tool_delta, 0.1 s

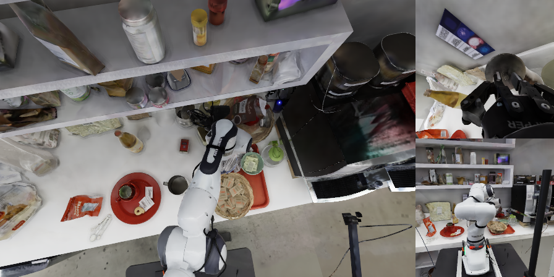R -74 1029 398, -75 37 56, 60 73 32, 29. Camera 1209, 1 97 25, 100 -1 0

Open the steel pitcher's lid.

R501501501500501500499
